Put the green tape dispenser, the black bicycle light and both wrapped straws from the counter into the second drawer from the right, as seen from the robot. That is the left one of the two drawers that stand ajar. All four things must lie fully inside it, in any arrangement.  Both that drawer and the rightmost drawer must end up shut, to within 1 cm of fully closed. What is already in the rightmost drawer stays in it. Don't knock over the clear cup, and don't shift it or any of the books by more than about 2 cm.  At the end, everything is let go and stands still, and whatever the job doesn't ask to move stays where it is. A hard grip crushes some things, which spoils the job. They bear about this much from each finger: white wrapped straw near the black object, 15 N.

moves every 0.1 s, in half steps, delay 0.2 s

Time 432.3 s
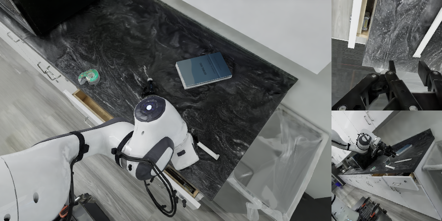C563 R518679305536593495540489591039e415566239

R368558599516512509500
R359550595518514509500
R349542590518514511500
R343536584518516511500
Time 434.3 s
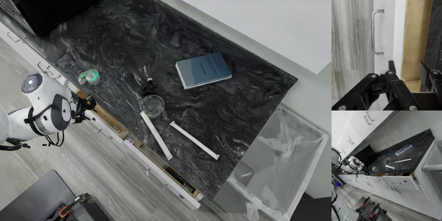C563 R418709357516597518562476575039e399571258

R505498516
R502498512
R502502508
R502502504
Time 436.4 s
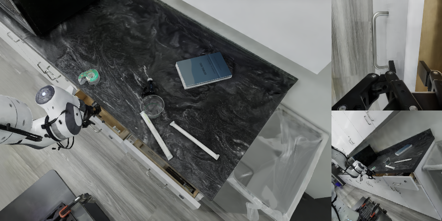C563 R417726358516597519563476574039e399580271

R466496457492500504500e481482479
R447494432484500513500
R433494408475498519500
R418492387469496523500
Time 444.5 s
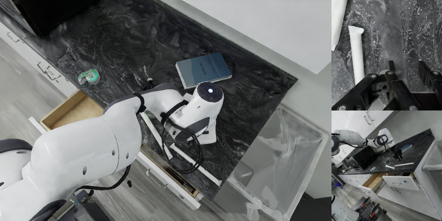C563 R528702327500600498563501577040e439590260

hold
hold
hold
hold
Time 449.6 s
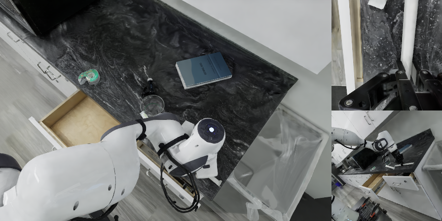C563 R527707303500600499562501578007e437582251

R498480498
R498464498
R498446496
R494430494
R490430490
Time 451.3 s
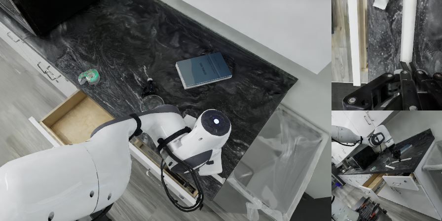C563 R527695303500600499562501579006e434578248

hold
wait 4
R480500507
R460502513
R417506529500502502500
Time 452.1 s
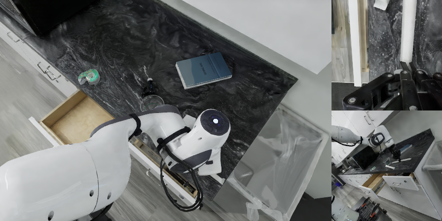C563 R527695302499600498562502578006e433578248

R382508544498500502500
R350512554498500502500
R332514558496500502500
R324514556496500502500
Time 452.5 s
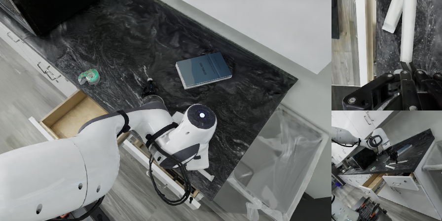C563 R512697308497600496562505578006e428575248

R324514554496502502500
R328514552496502504500
R332514552496502504500
R334514554494502504500
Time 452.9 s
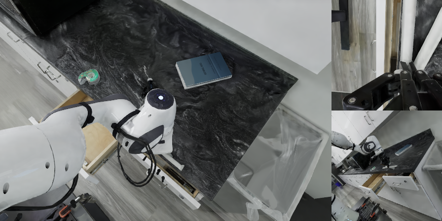C563 R484700317494599492562510578006e419571249

R334514556494502504500
R334514558492502506500
R334512558492502506500
R334510560492502508500
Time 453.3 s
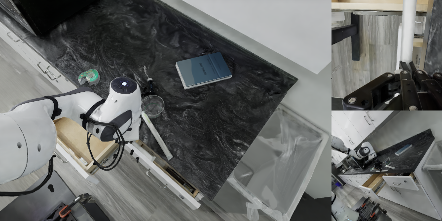C563 R458703326491599488562515577006e412569250

R332510562492502510500
R332522560492504512500
R332534560490504512500
R338564554490504512500
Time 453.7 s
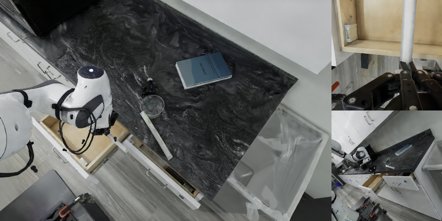C563 R431704334489598483562520576006e406570254

R344586550490504512500
R365612539492504512500
R383632532494506512500
R411636521496506512500
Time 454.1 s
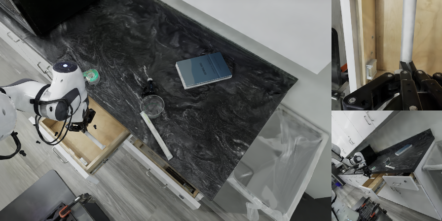C563 R407713338486596478561526575006e403573261

R431634517498506510500
R450616514498506508500
R462602513500506508500
R471580517502506508500
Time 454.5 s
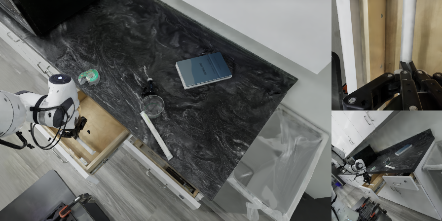C563 R396732336483595474560530574006e403581271

R475564519502504508500
R481540523502504506500
R483524527504504506500
R485512529504504506518
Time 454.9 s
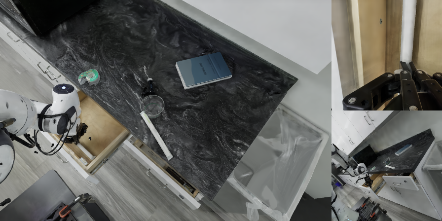C563 R393742334482595473560532573006e403586277

R487508526504504506518
R487508526504504506516
R487508524504504506506
R491510520502502504500
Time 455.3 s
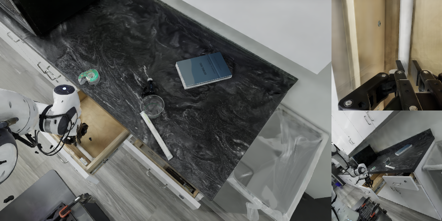C563 R393742335482595474561532573025e404587278

R494508512
R498506506
R500504502
hold
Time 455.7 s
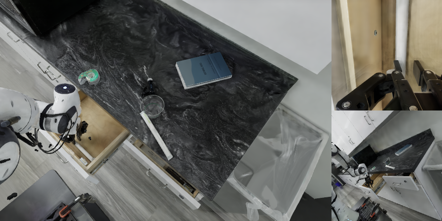C563 R391743337480595475561532572025e404588279

hold
hold
R514480497502500500500
R526460495
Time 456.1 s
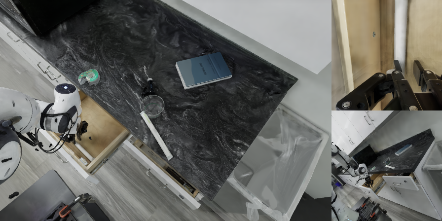C563 R391743338480595475561532572025e404589279

R560426490504504496500
R587394483504506494500
R619378466504510492515
R638372451504512488515
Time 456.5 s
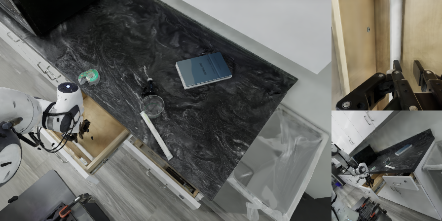C563 R397739340480595478563530572025e406586276

R648382439505512486512
R650392432505514484500
R650404430505514484500
R650412430505514484500
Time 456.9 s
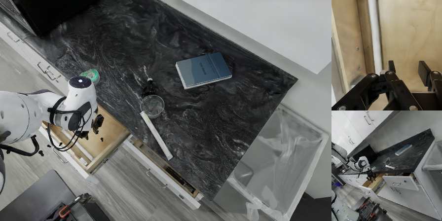C563 R420723337483597484570523568040e408577265

R652416434505514484500
R652418438507514484500
R650418444507514484500
R646416451507514486500
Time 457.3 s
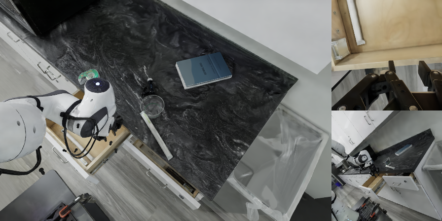C563 R445712331489599491577514562040e411571255

R643416465505514486500
R639414477506512488500
R624428495504510490500
R610446506502506492500
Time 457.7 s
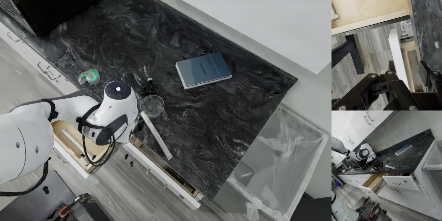C563 R468701327495600498583505556040e413569249

R585484519498504494500
R569518529496504496500
R547542530
R533550529
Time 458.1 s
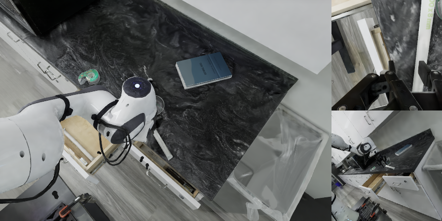C563 R483695329499600501585500553040e416570250

R523536519
R515518513
R510500508
R506492504
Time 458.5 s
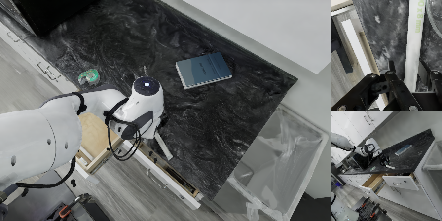C563 R486703332498600499585502553040e420574255

R504490502
R504490500
R502492498
R502494496
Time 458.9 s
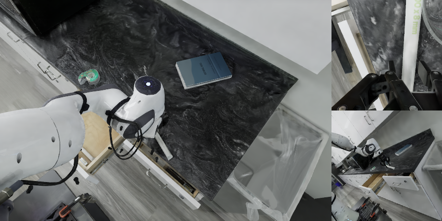C563 R487702333499600499585502553040e420575256

R500496496
R498496496
R498496496
R498496496
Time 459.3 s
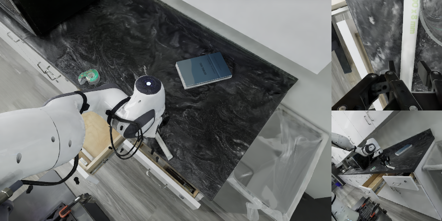C563 R487702333499600499585501553040e420575256

R498496496
R498496496
R498498496
R498498496
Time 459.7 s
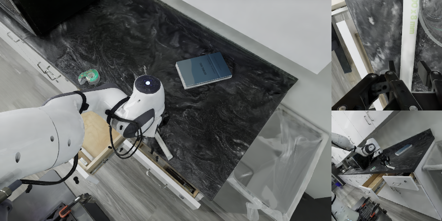C563 R487702333499600499585501552040e420575256

R498500496
hold
hold
hold
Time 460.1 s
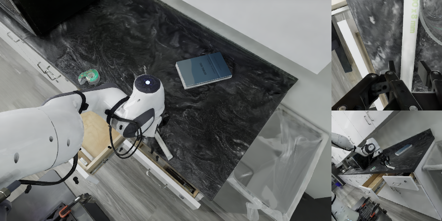C563 R487702332499600498585502552040e420575256

R502508500
R504516500
R506522500
R506528500
R506530502
R506530504
R506528506
R508524508
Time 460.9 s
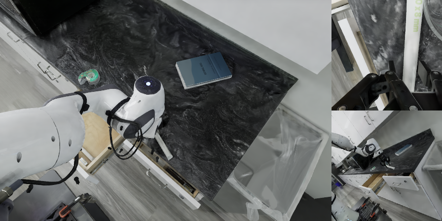C563 R487704331498600497585503552040e420575256

R508522508
R508520508
R508518510
R508518510
